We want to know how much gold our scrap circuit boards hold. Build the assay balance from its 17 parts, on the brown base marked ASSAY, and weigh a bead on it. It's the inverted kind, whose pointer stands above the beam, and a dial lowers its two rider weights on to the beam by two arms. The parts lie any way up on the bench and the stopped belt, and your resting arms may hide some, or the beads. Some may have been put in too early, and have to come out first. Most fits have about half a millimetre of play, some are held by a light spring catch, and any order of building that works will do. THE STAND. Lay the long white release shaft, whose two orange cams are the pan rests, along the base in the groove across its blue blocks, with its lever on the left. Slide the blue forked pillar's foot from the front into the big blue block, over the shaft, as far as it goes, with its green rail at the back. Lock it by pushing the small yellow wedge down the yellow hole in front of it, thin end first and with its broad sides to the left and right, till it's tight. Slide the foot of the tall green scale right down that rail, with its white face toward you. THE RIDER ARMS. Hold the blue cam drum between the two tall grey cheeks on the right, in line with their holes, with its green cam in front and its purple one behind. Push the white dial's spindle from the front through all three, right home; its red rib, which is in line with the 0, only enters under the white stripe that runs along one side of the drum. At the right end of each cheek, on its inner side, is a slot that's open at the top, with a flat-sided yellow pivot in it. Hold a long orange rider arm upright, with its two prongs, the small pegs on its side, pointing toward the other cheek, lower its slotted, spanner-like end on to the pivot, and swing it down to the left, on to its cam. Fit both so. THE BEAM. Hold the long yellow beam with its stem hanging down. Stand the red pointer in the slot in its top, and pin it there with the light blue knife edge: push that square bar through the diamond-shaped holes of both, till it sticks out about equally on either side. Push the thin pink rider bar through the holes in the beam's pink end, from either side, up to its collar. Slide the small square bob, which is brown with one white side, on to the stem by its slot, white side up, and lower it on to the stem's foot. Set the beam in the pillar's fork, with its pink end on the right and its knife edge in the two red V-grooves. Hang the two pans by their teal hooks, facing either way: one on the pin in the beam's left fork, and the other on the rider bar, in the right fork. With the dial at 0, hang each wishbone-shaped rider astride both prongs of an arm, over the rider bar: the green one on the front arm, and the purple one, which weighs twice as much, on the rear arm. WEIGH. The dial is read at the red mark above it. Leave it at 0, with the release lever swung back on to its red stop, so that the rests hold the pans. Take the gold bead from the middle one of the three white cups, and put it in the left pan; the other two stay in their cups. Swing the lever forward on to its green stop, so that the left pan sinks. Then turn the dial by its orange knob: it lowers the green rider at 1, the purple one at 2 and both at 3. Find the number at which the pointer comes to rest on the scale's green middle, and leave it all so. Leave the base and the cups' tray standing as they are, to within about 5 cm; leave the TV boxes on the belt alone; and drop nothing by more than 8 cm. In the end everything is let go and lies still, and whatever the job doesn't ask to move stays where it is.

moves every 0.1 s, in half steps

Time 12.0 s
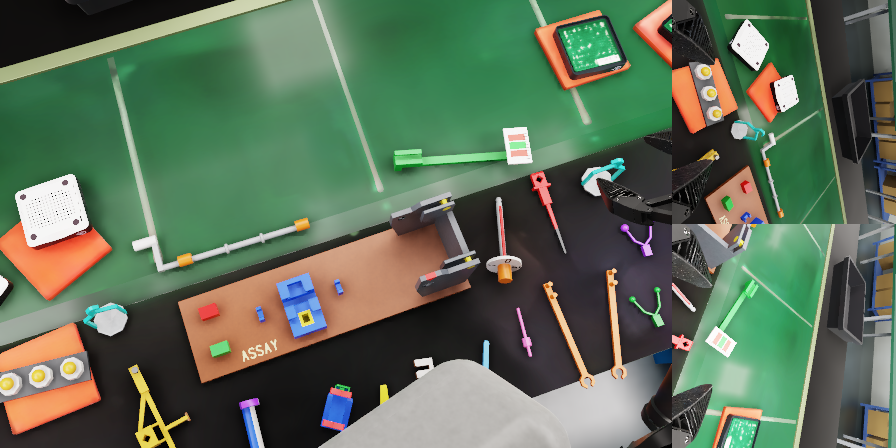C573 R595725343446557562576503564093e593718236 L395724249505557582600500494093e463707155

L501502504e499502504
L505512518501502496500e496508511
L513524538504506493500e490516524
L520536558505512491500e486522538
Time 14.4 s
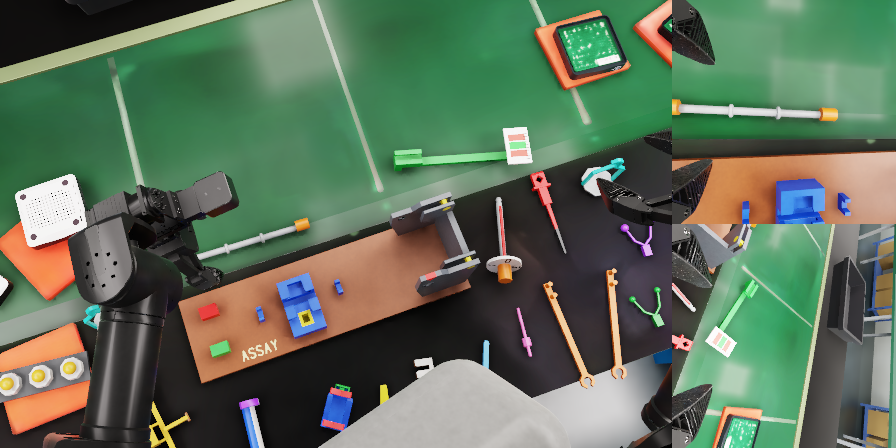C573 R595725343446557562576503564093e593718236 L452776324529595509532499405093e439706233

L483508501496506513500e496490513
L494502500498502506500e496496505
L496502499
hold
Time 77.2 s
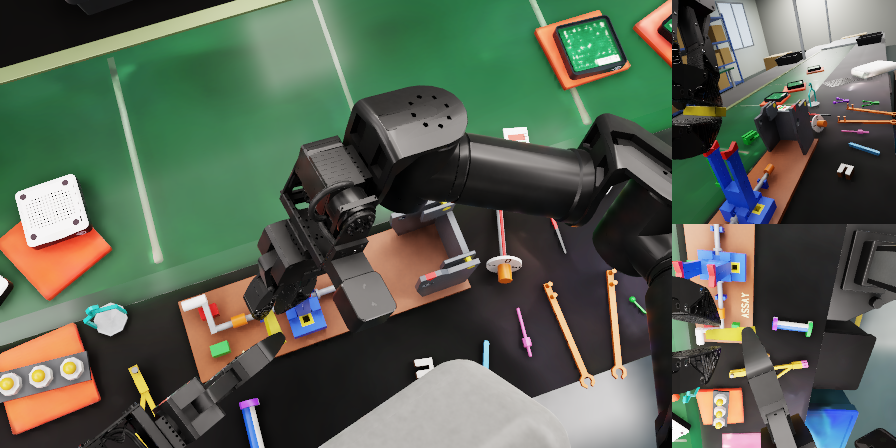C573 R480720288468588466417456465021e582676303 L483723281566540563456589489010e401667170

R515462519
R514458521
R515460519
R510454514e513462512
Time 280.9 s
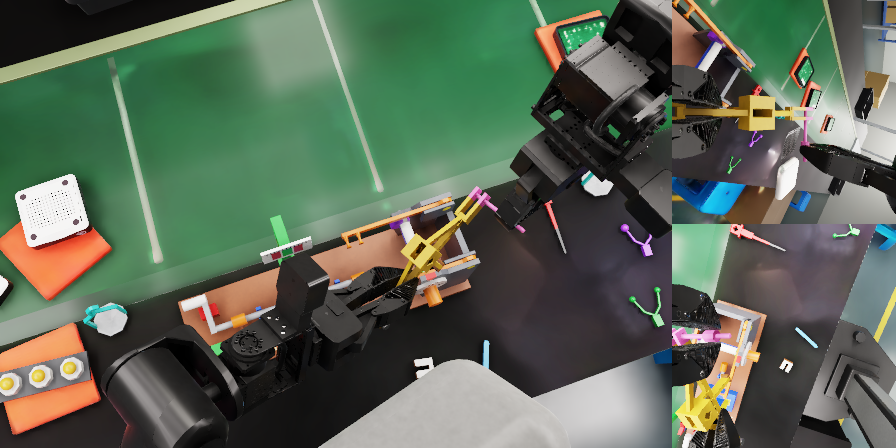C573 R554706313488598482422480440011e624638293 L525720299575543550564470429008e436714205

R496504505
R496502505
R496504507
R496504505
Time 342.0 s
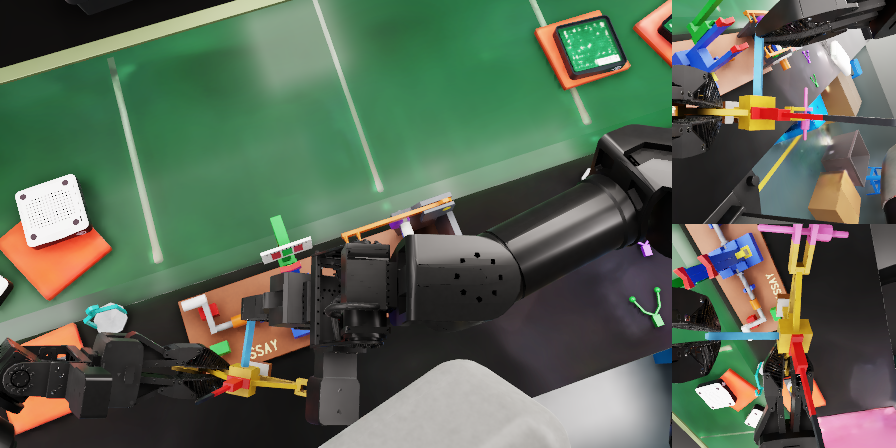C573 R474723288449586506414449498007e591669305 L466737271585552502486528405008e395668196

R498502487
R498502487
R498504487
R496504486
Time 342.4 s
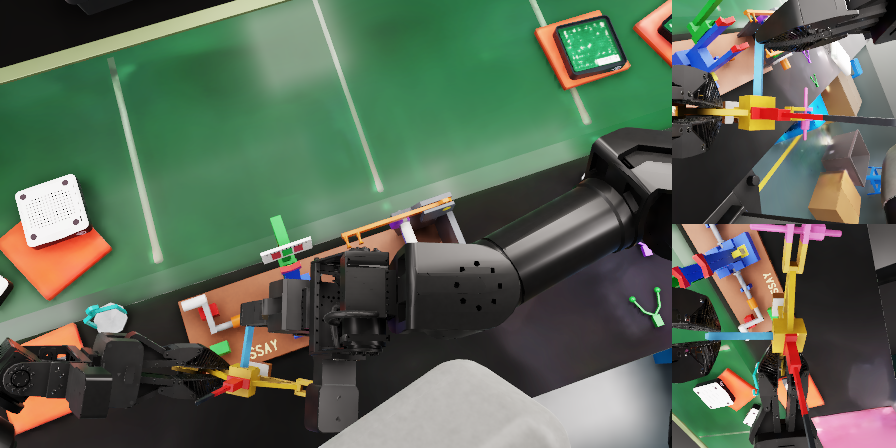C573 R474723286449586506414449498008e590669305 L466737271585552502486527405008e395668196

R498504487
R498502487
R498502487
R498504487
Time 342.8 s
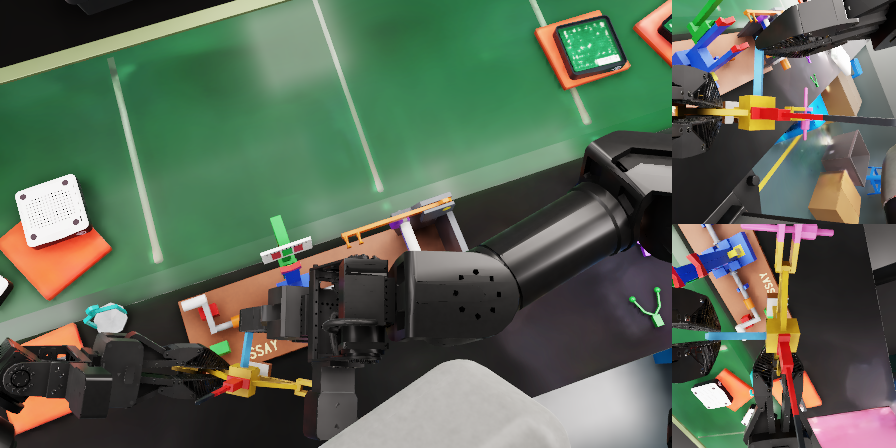C573 R474723284449586506414449498007e589670305 L466737271585552502486527405008e395668196

R498504487
R498504487
R496504484
R498504485
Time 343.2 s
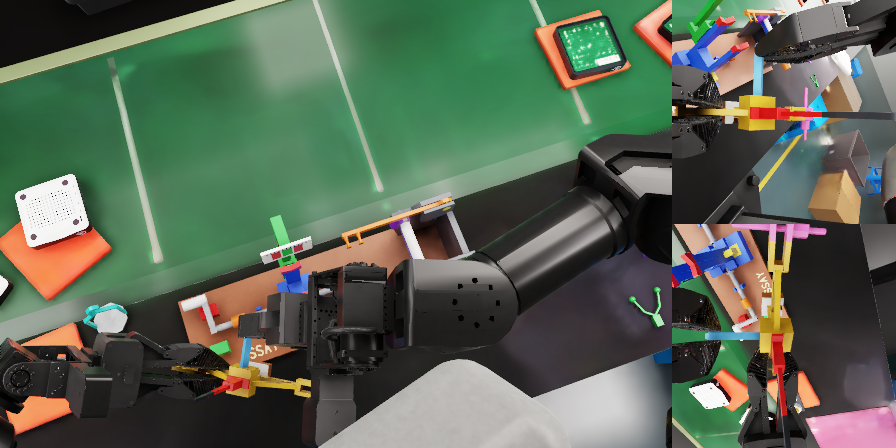C573 R473724283449586506414449498007e588671305 L466737271585552502486527405008e395668196

R498504487
R498504487
R498504485
R498504485
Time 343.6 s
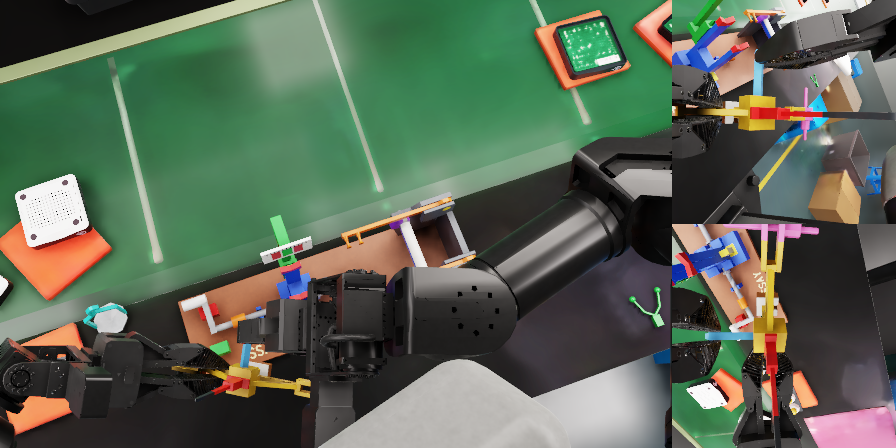C573 R473724281449586507414449498007e587671304 L466737271585552502486527405008e395668196

R498504485
R498504485
R496504484
R497504482
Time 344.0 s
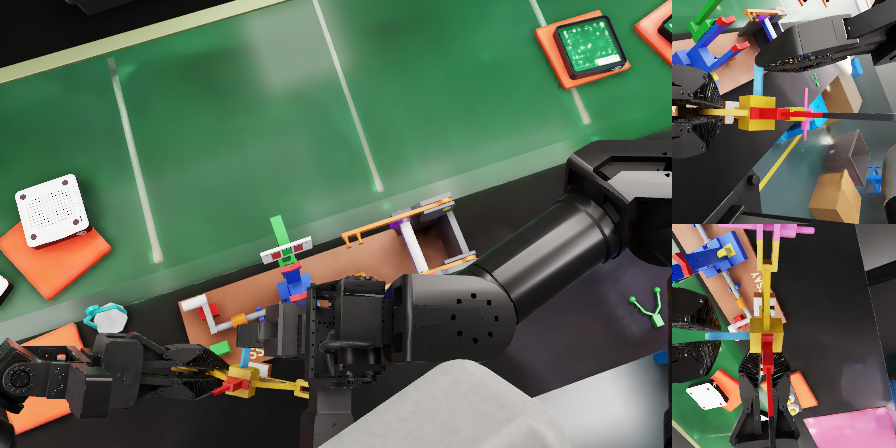C573 R473725280449586507414449499008e586672304 L465737271585552502486527405008e395668196

R498504480
R498504480
R498504480
R498504480
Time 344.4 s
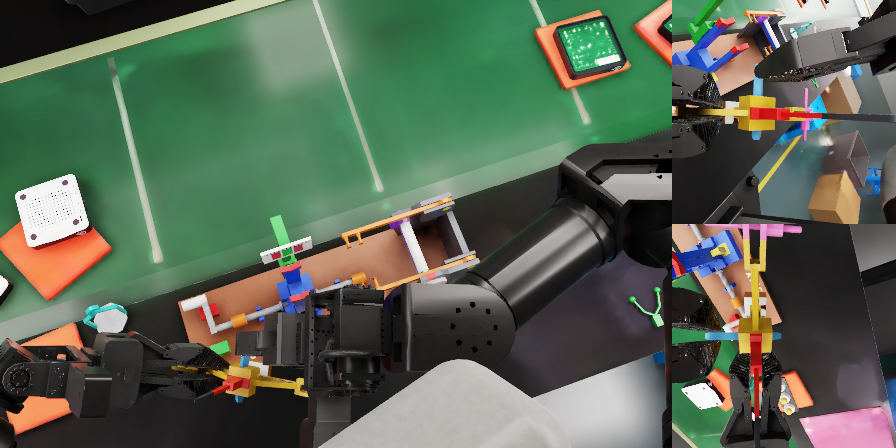C573 R473725278449586506414449498007e585673304 L466737272585552503486527405008e395668196

R498504485
R498504487
R498504487
R499504489
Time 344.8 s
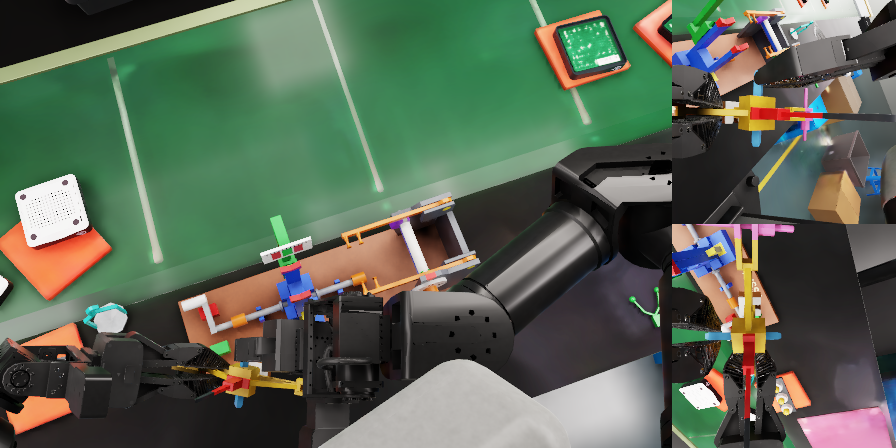C573 R472726276449586506414449498007e584673304 L466737271585552503486527405008e395668196

R499502491
R500502494
R500502494
R499502496
R499502496
R499502496
hold
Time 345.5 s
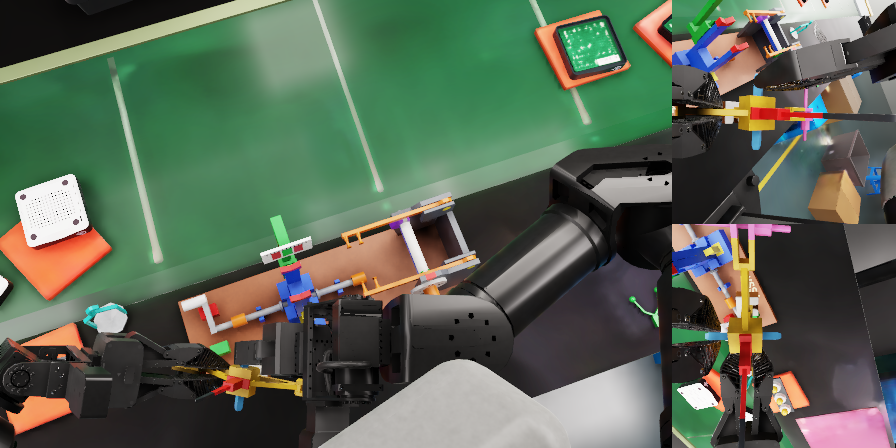C573 R472726275449586506414449498007e583674304 L466737271585552502486527405008e395668196

hold
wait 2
R500500500501500498517
R500500500501500498517
R499498502500502500514
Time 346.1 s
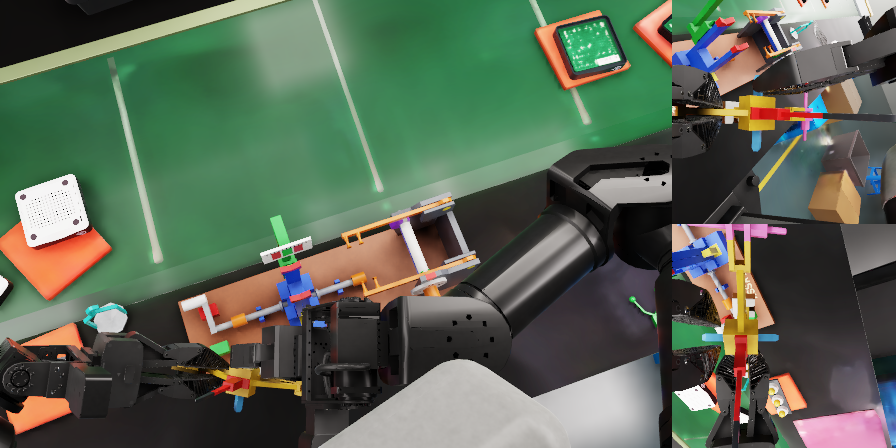C573 R472726274449586505414449497018e583674304 L466737271585552502486528405008e395668196

R498496506500502500506
R499498504
hold
hold
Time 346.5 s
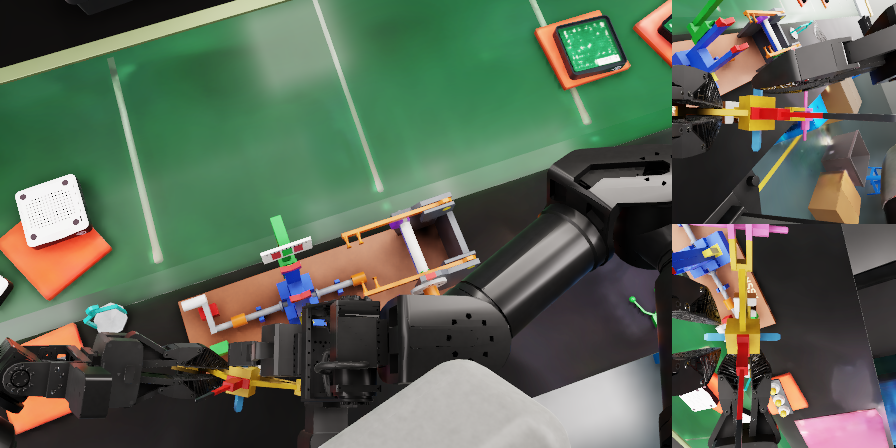C573 R472726275449586506414450498023e583674304 L466737271585552502486528405008e395668196

hold
R504492501
R508486500
R513478498
R515476498
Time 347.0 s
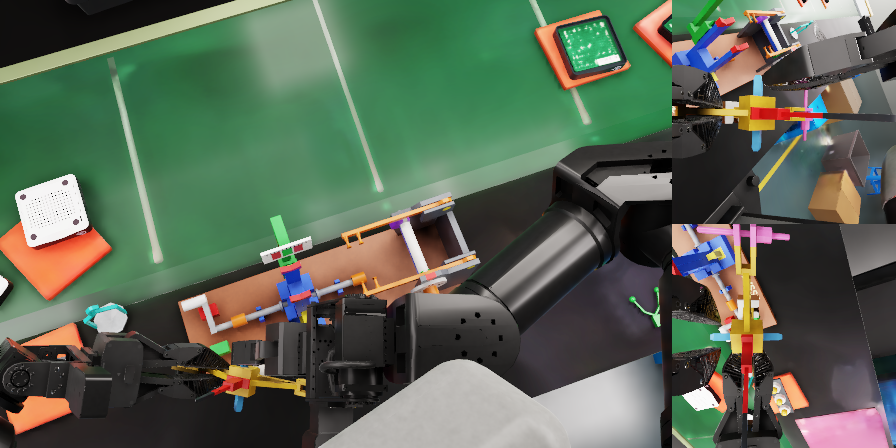C573 R474724275450586506414450498023e583673304 L466737271585552502486528405008e395668196

R515474498
R515474498
R509462499
R502450501
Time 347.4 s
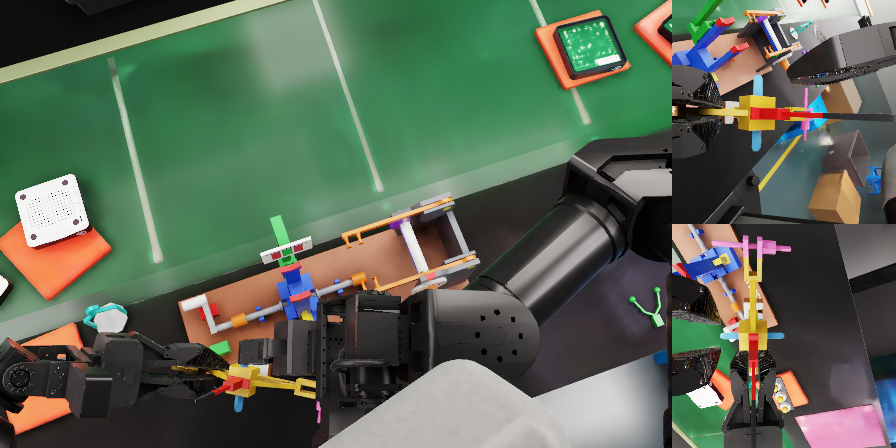C573 R477717275450587506413450499023e585670305 L466737271585552502486528405008e395668196

R497442501
R496440499
R497464497
R498486499
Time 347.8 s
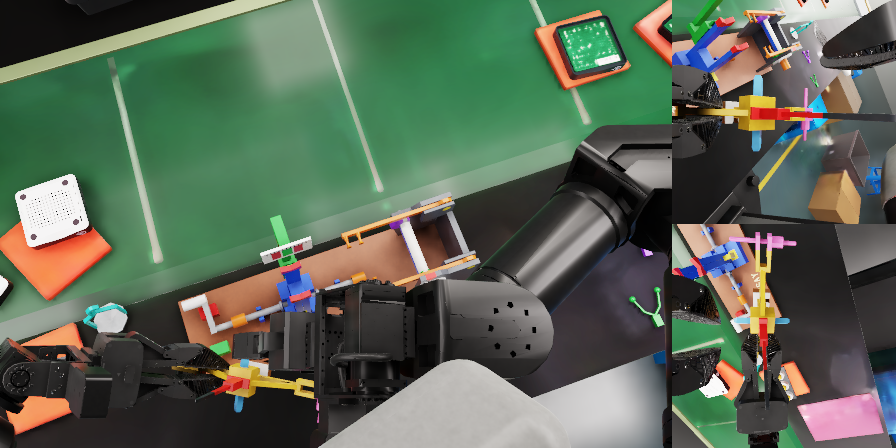C573 R476708275449586506414449498023e584666307 L466737271585552502486528405008e395668196

hold
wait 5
R505506506e506500500
R521522521495506494500e524498497
R545546545490516486500e544494495
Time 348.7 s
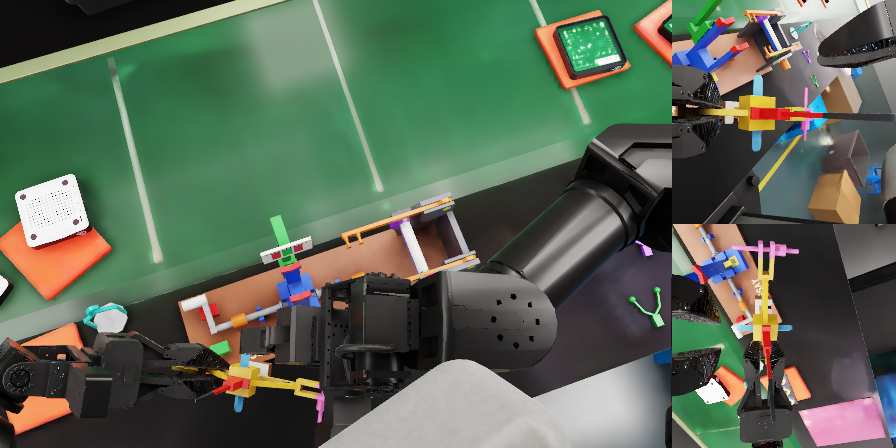C573 R480711277452588505412452502023e588666306 L466737271585552502486528405008e395668196

R569564567485524481500e566488491
R592574581482530478500e585484482
R611576587475536478500e598480474
R630574586470542480500e608474462
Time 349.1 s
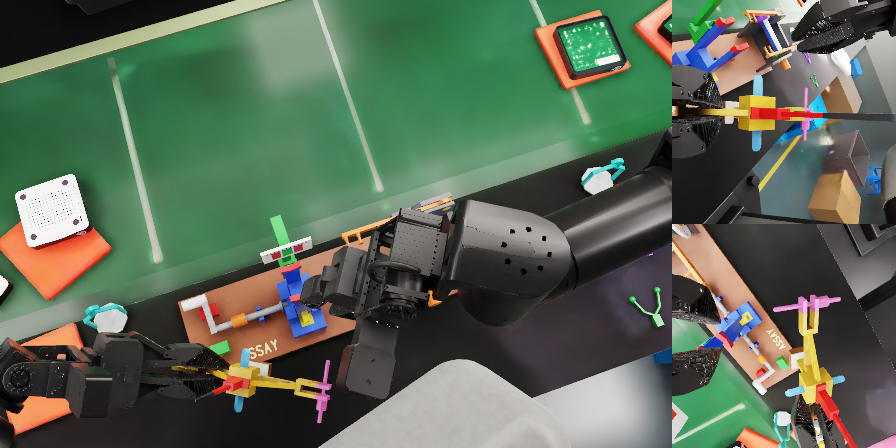C573 R500726292467594499410468528023e605662301 L466737271585552502486528405008e395668196

R644566582468550482500e614470449
R652556572466556487500e609468437
R650544563466560494500e607464426
R648532556467564498500e599464417
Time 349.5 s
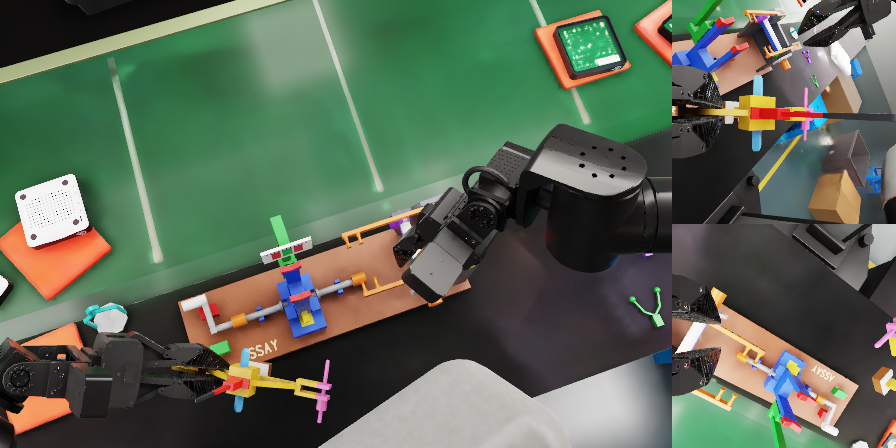C573 R530736306470594486428487568023e628655288 L466737271585552502486528405008e395668196

R640518549472564504500e586464411
R629506544477562507500e575464408
R615498540481560509500e561468412
R601492538486554510500e546472420
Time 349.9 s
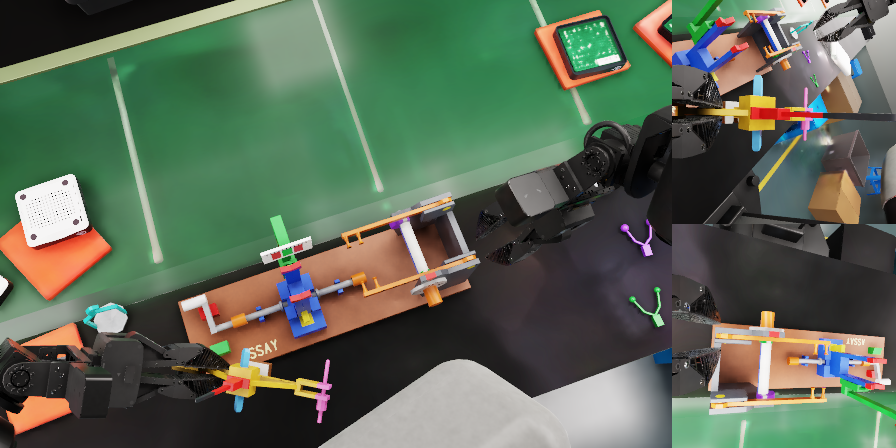C573 R554736314457589486465497593023e642649271 L466737271585552502486528405008e395668196

R585490530491544510500e534476431
R566492523494534506500e522484448
R538496514496520505500e511492470
R515500507499508502500e504498489
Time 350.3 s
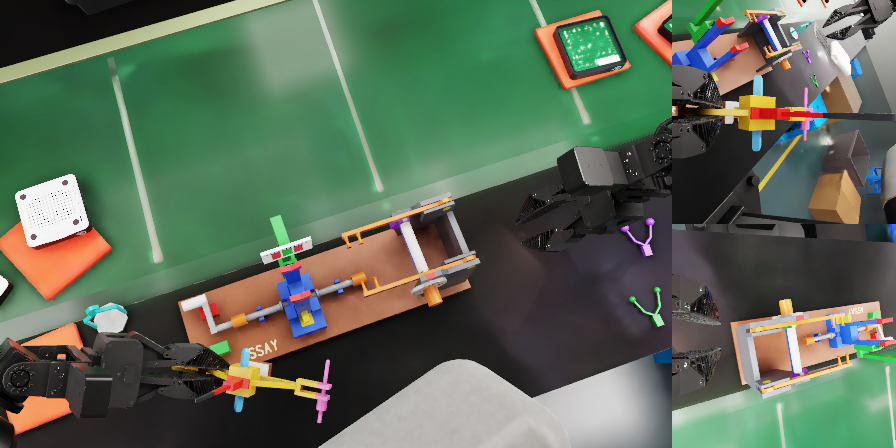C573 R565735318451587492484500599023e647645261 L466737271585552502486528405008e395668196

R506502502
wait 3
L502500501e500500500
L509502505497500501493e501504503
L519506508497500503493e503510505
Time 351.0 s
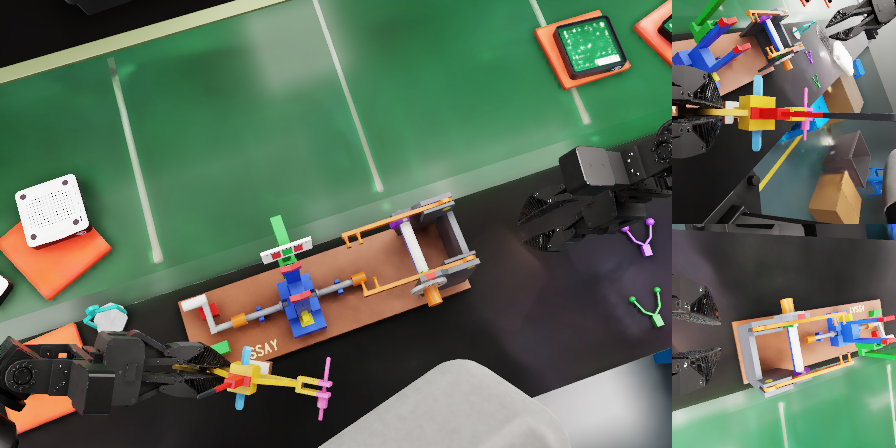C573 R566735318451587493485500599023e647645261 L466737272585553502486526404008e396669197

L530508511497500503493e504516508
L536510513494500505493e507520511
L541508517494500506493e509524511
L545506518493498508493e511528512
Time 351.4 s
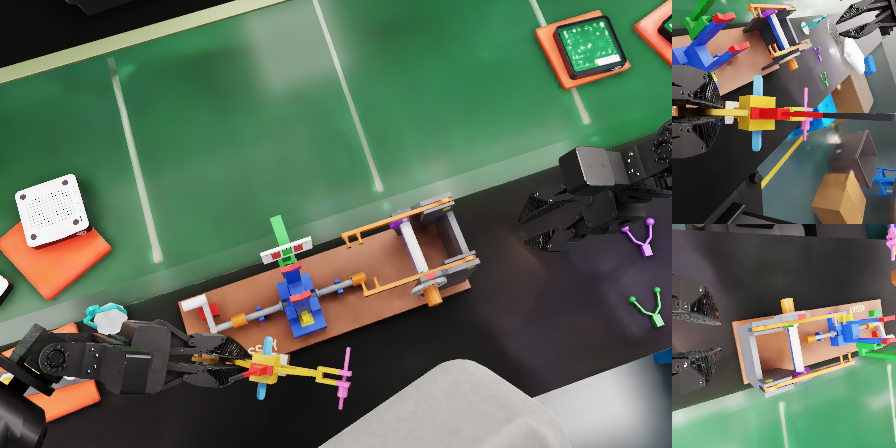C573 R566735318451587493485500599023e647645260 L472740275582557501486521403008e397672199

L548504521493496508493e513532512
L547500523493496508493e515534513
L545496524493494508493e517538512
L540492527496490507493e519538508
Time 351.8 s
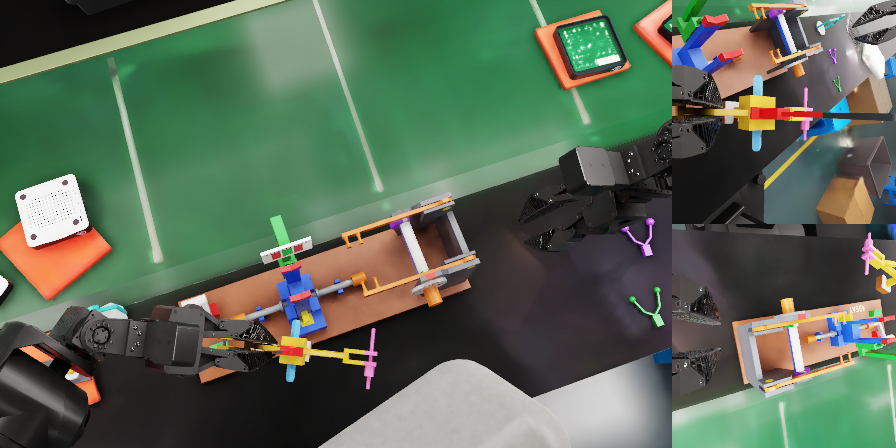C573 R566735318451587493485500599023e647645260 L480742280578563501489514402008e400678201

L535486528496486507493e522538505
L530482526494484506493e522538505
L526476525496484507493e524538503
L518476524496480505493e525538501
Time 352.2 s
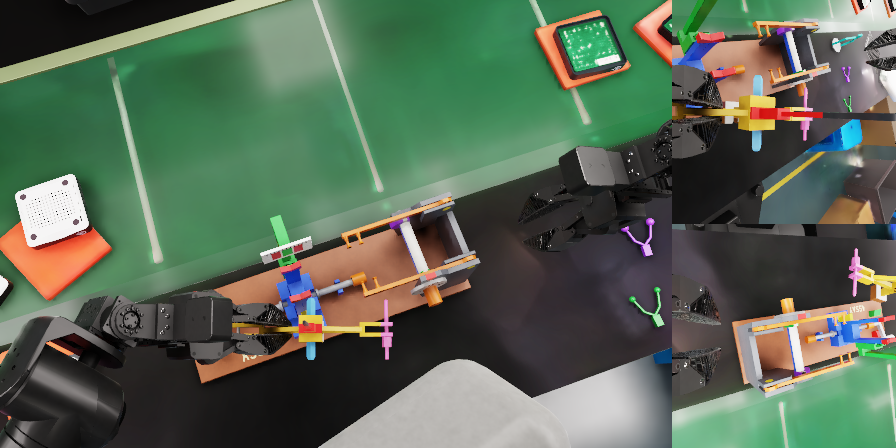C573 R566735318451587493485500599023e647645260 L485739286572569508503508400008e405687202

L512472523495478503493e526536498
L502474520495478503493e526534498
L499472516496478501493e525532495
L495474511494478500493e523528493
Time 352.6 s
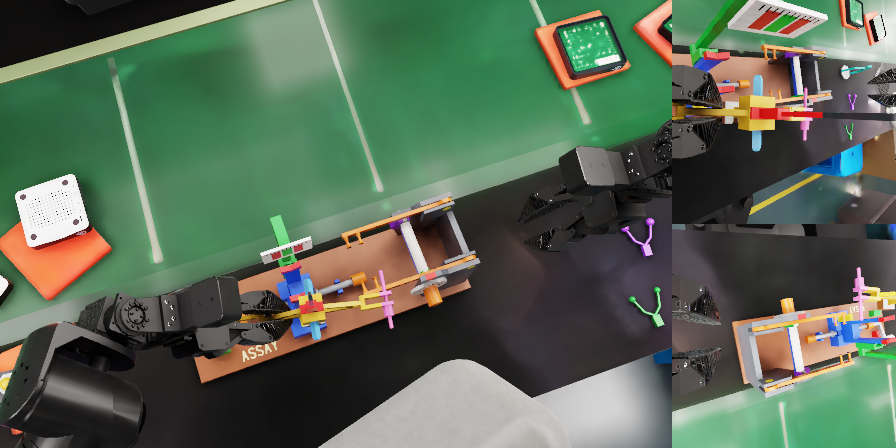C573 R566735318451587493485500599023e647645260 L485734290568571516520504402008e409693201

L493476508496478499493e521524492
L491480508496480499493e518520491
L491484503496484499493e514516494
L493486502499490497493e512512495
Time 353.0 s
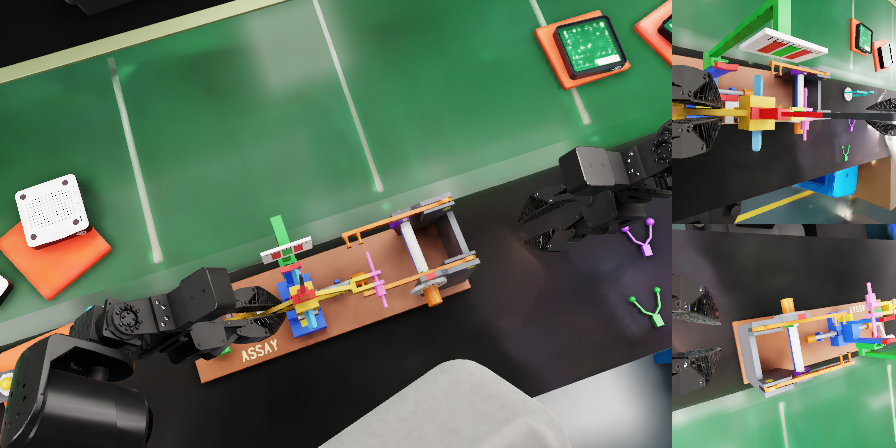C573 R566735318451587493485500599023e647645260 L483731291566571522532500405008e413697200

L497492501501494498493e508508496
Le504504499
hold
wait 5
L495502511
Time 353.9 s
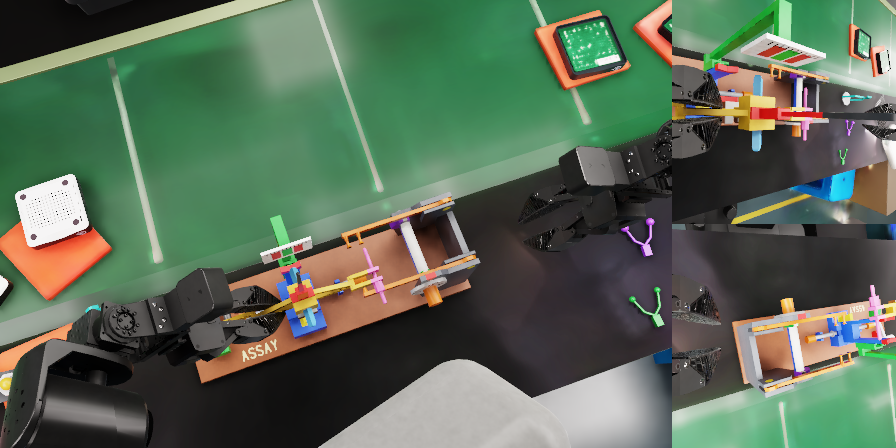C573 R566735318451587493485500599023e647645260 L483730291566571524534500406008e414698200

L491502522
L489504528
L491504529
L491504529
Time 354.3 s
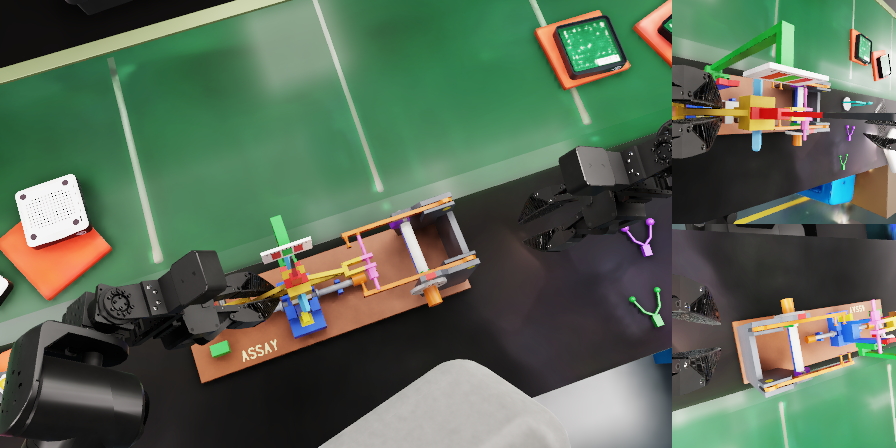C573 R566735318451587493485500599023e647645260 L481731296566571524534500406008e414698203

L491504529
L492504527
L495514515
L498522506
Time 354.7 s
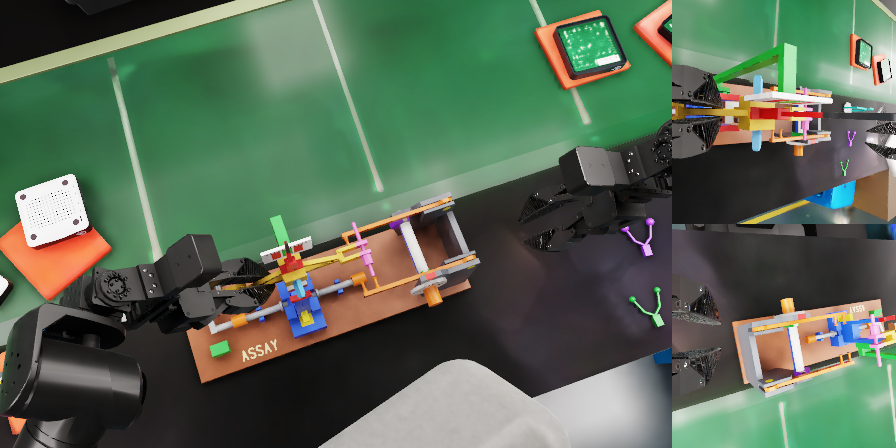C573 R566735318451587493485500599023e647645260 L479732301566571525534501406008e414698206

L501528498
L501526498
L501524498
L500522500
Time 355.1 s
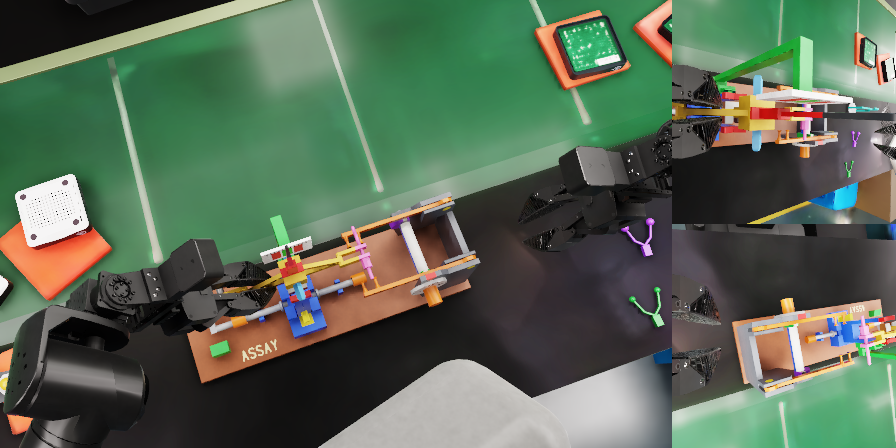C573 R566735318451587493485500599023e647645260 L479737301566571525534501406008e415699205

L501520498
L503514499
L502512501
L502514501
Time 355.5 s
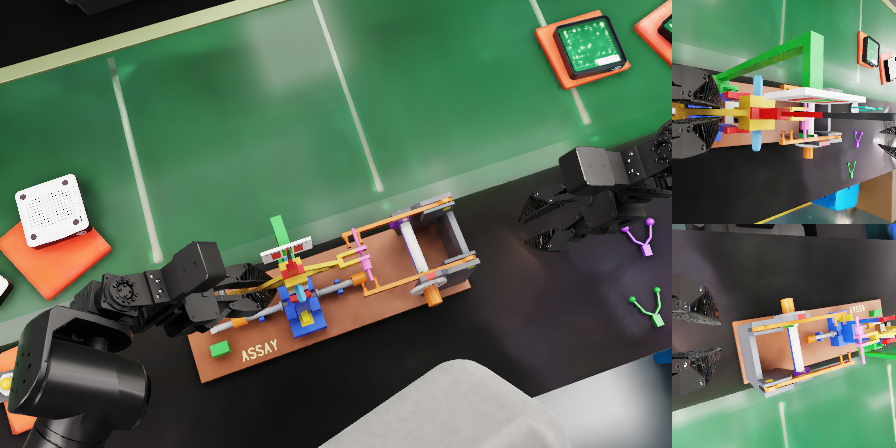C573 R566735318451587493485500599023e647645260 L479740301566571524534501406008e416700204

L500514500
L501514498
L500512500
L501512498
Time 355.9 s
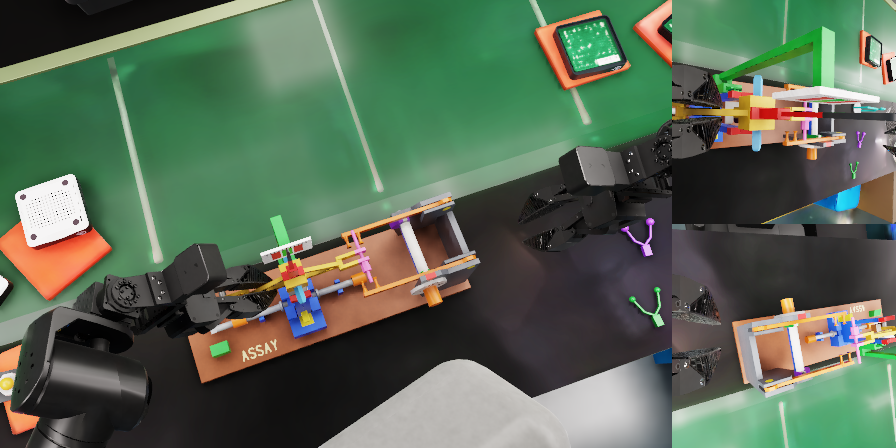C573 R566735318451587493485500599023e647645260 L479742301566571524534500406008e416700204

L502510501
L503510499
L501510498
L500510500
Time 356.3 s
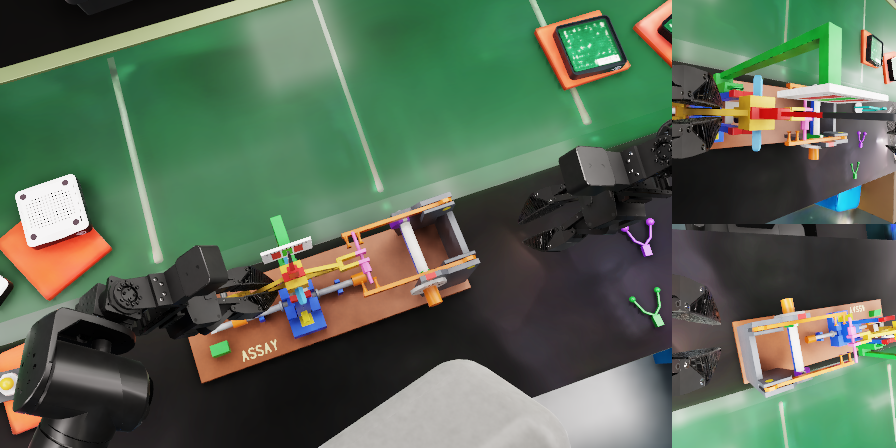C573 R566735318451587493485500599023e647645260 L479744301566571524534500406008e416700203

L500510500
L502510501
L503510499
L501510498
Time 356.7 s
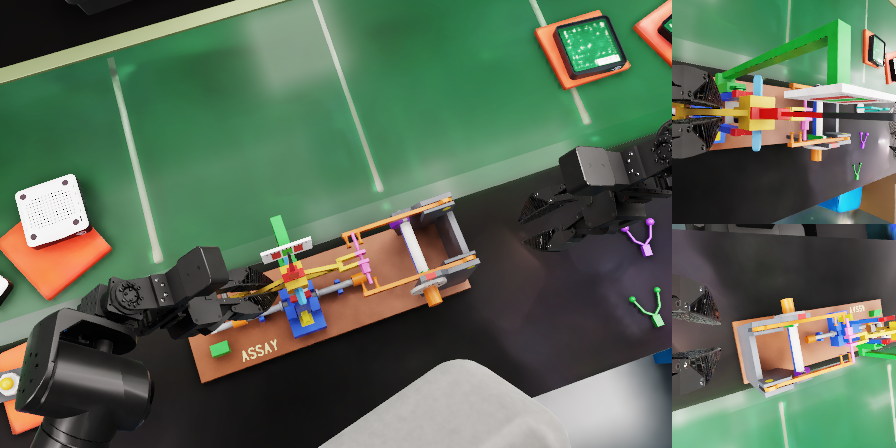C573 R566735318451587493485500599023e647645260 L479745301566571524534500406008e416701203

L500510500
L500508500
L503504499
hold
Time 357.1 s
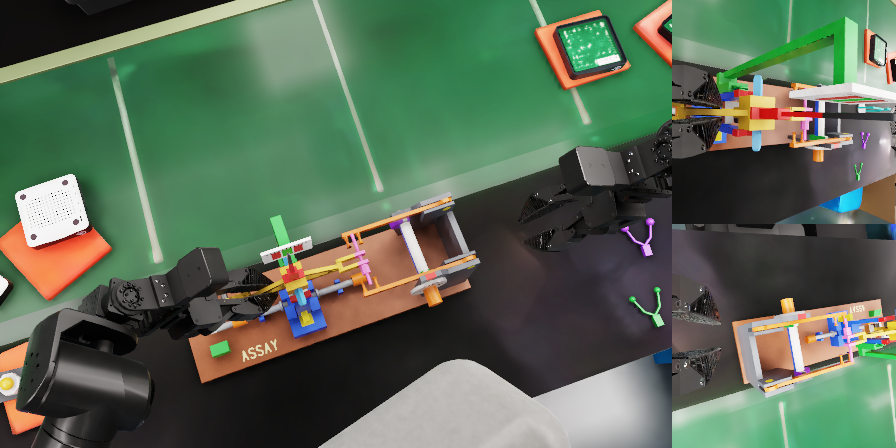C573 R566735318451587493485500599023e647645260 L479746301566571524534500406008e417701203

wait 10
L500502500
L500506500
L500506500
L498508499
L497508501
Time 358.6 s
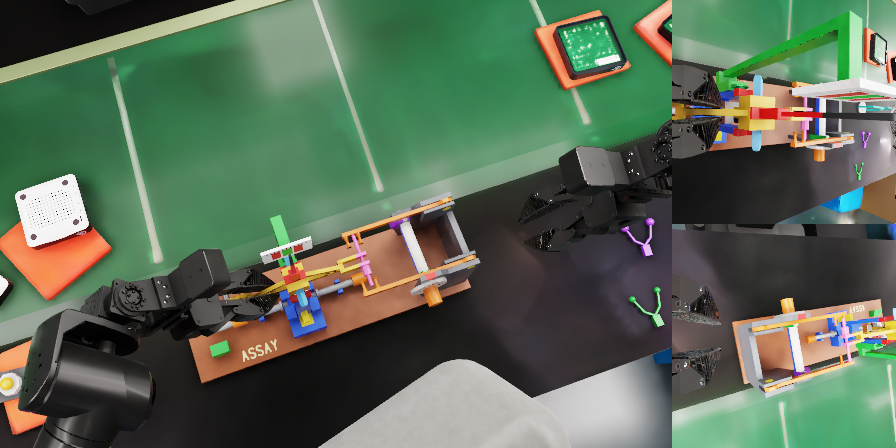C573 R566735318451587493485500599023e647645260 L479748301566571524534500406008e417701203

L498508499
L500506500
L500508500
L500506500
